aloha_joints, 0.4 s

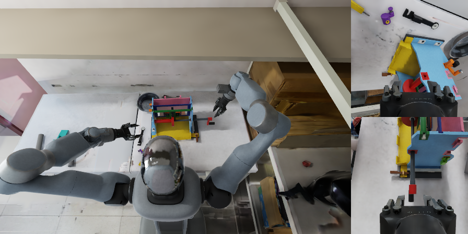R joints -90 -63 35 82 77 9 -67, 497 -280 226, 0 27 -96, 100 6 2, 43. L joints 57 48 -2 -130 95 21 -25, 382 184 213, 47 -68 -56, 88 43 22, 61. Camera -174 -43 1177, 56 1 -83, 1 -100 -1
[0.987, 0.829, -0.043, -2.270, 1.653, 0.375, -0.439, 0.59, -1.574, -1.101, 0.613, 1.436, 1.336, 0.157, -1.176, 0.42]

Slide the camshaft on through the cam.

[1.085, 0.764, -0.005, -2.236, 1.695, 0.351, -0.454, 0.60, -1.575, -1.099, 0.613, 1.435, 1.338, 0.156, -1.178, 0.43]
